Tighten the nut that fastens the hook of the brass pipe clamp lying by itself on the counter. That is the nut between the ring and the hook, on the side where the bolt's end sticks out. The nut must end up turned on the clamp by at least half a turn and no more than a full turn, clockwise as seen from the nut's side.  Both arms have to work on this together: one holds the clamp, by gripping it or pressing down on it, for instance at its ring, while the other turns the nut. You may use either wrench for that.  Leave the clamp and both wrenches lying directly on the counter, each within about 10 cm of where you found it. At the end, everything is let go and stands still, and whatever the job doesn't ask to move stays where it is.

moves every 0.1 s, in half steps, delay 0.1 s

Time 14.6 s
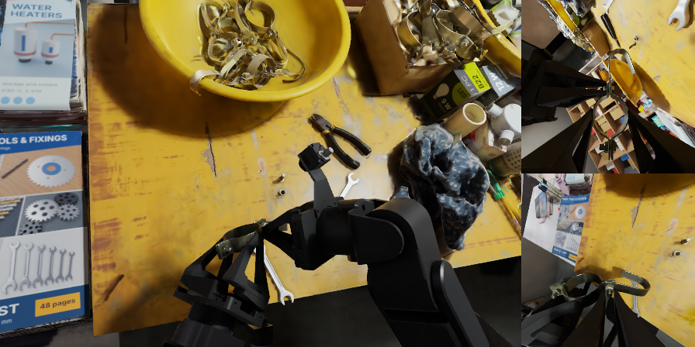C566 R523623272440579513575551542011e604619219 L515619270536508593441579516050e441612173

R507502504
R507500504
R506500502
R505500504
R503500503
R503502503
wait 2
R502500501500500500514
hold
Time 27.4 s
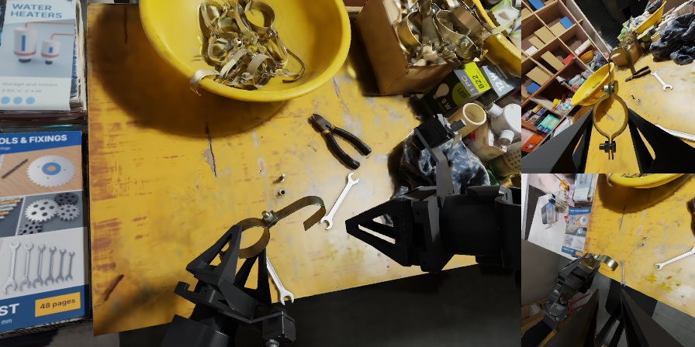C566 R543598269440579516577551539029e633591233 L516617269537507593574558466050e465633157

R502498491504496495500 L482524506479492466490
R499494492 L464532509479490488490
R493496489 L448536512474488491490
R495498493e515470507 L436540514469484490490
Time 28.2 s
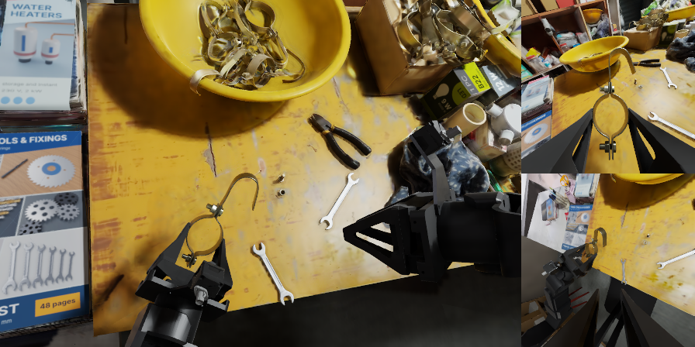C566 R543598268441579515577549541029e636584235 L501628272525532591592521468050e471636156

L445558516469484490490
Re512476505 L450562516471484488490
Re512474505 L461564512472484490490
R506496505 L474558509476486491490
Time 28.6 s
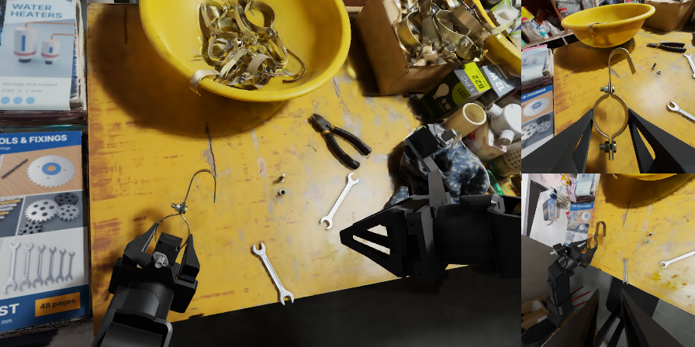C566 R542599267441579514576550541029e637583235 L489638274516550585597510476050e471635158

L492548509479490490490
L501540508484494492490
L499530510488494493490
L499528507490494494490
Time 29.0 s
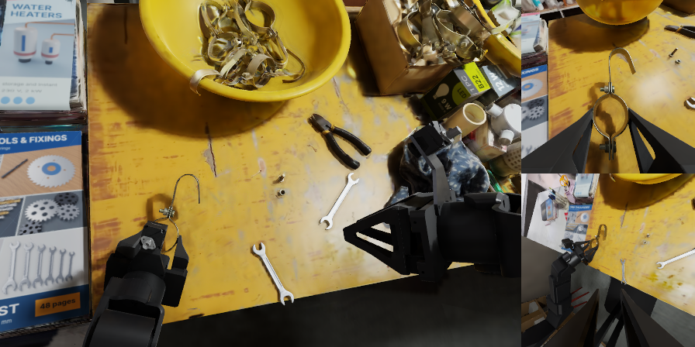C566 R543598267441579515577549541029e638582235 L486647274513560579598503482050e472635160

L503522505494496495490
L506520505
L503518505
Re506486502 L505522504
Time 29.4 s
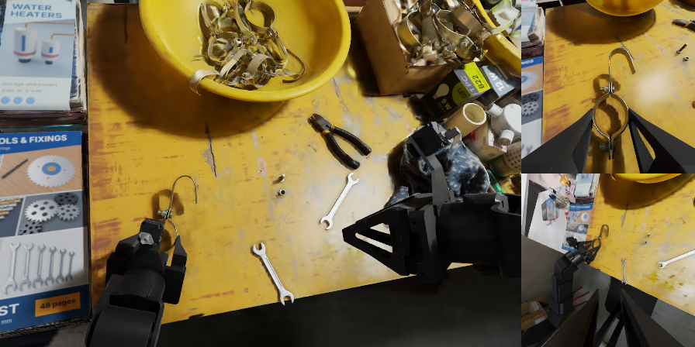C566 R543598267441579515577549541029e638581235 L486650275512563577599501484050e473635161

Re506488502 L506518502
L507518501
L507518501
L506518500
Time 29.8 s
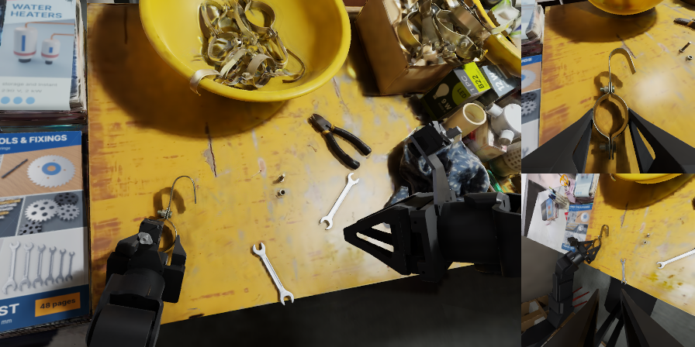C566 R543598267441579515577549541029e638580236 L486652275512562577599501484050e473635161

L507516498
L506512500
L507512498
L507512498
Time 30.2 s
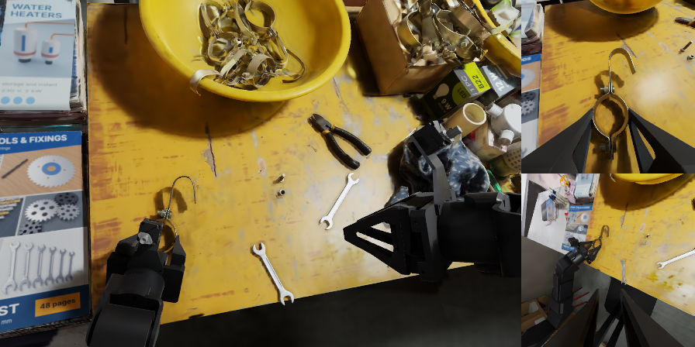C566 R543598268441579515577549541029e638580236 L485652275512562577599500484050e473635161

L506512500
L506510500
L506508500
L503504500
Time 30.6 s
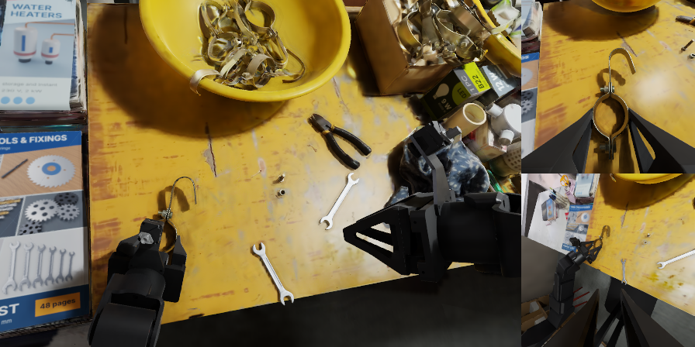C566 R543598267441579515577549541029e638580236 L486653275512563577599500484050e473635161

hold
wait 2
L501502498498500499517
L501502498498500499517
L502502501498500499516
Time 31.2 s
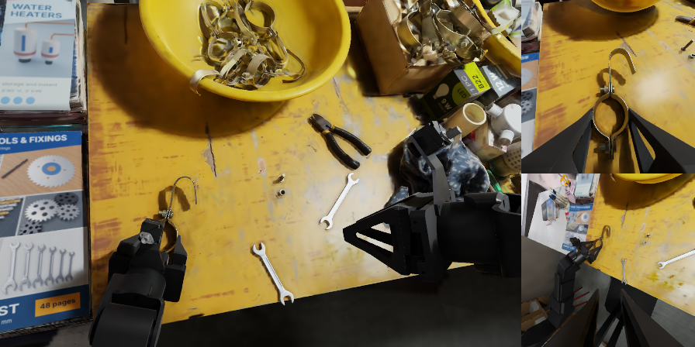C566 R543598267441579515576549541029e638580236 L486653275512563577599500484056e474635161

hold
hold
hold
hold
L496486489500500500511
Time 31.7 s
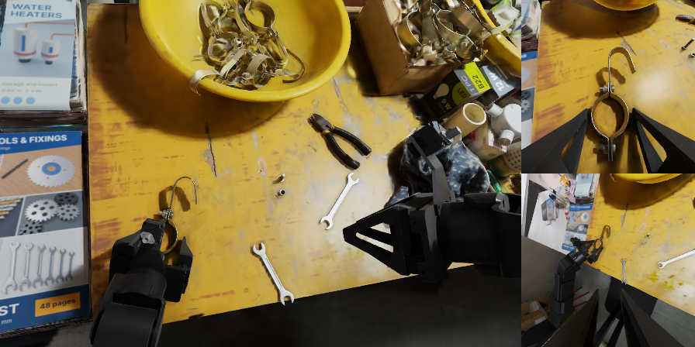C566 R543598267441579515577549541029e638580236 L486654275512563577599500484065e474635161

L495472481500500500511
L493450471503500500507
L488436461
L489438467507500501500
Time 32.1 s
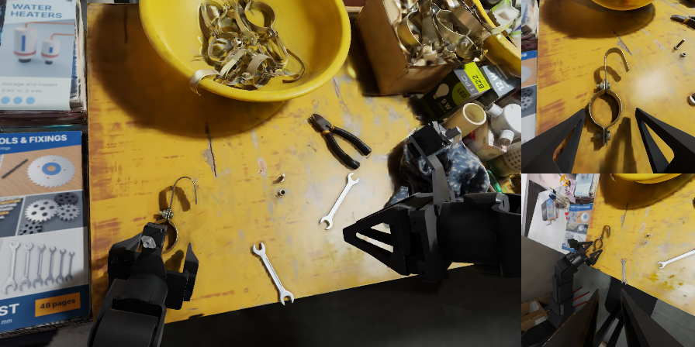C566 R543598267441579515577549541029e638580236 L487650272514565575599498483076e474636160

L485446474506498502500
L483466483
L486478491
L488490493
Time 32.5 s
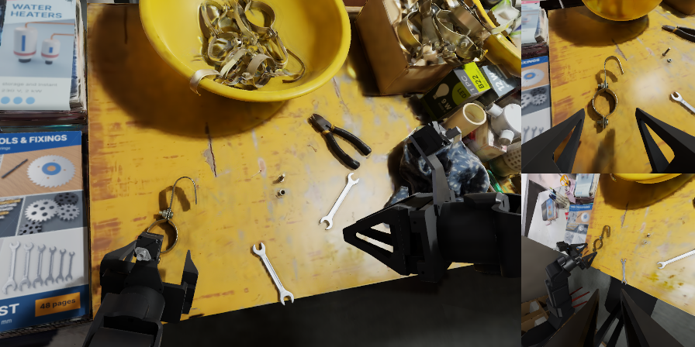C566 R543598267441579515577549541029e638580236 L487643268513564576599499484076e474636157

L488490493
L488490493
L488490493
L490494497
L497496497
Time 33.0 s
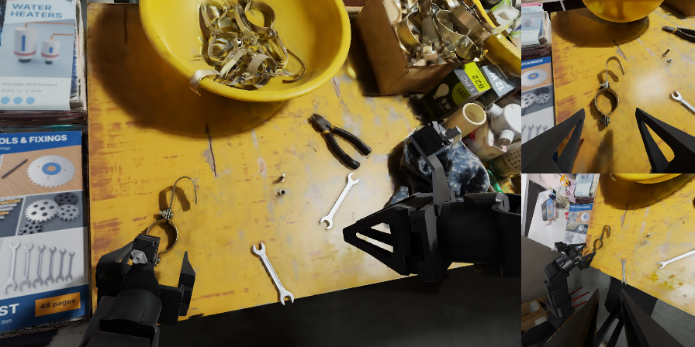C566 R543598267441579515577549541029e638580236 L486642268513563576599499484076e473636156

hold
hold
hold
hold
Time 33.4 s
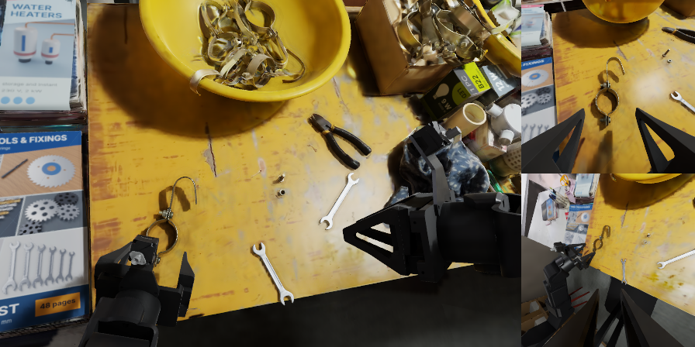C566 R543598267441579515577549541029e638580236 L486642267513563577599499484076e473636156

hold
hold
hold
hold
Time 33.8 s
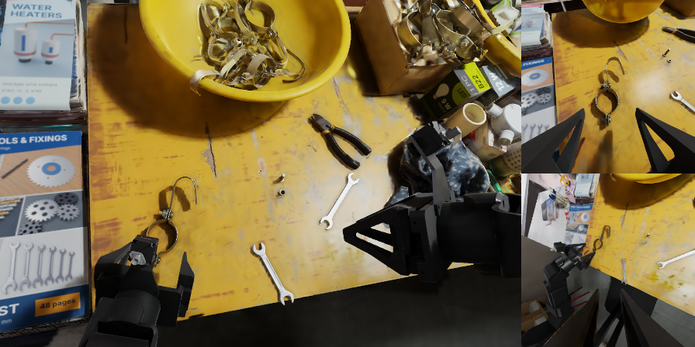C566 R543598267441579515577549541029e638580236 L486642267513563577599499484076e473636156

hold
hold
hold
hold
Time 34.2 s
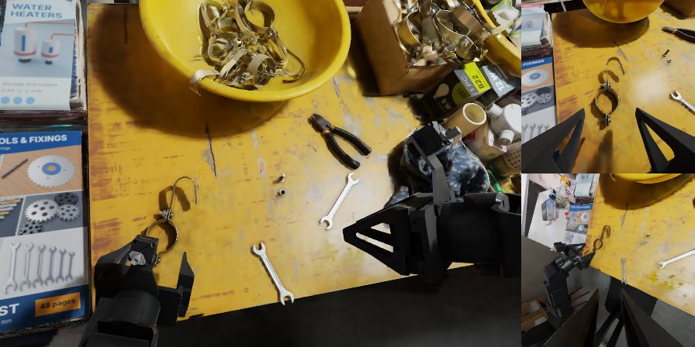C566 R543598267441579515577549541029e638580236 L486642267513563577599499484076e473636156

hold
hold
hold
hold
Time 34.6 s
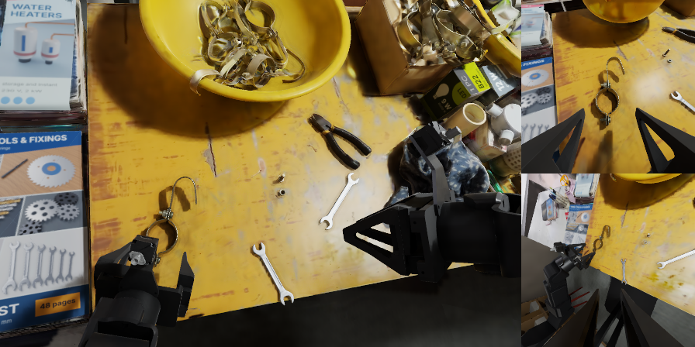C566 R543598267441579515577549541029e638580236 L486642267513563577599499484076e473636156

done
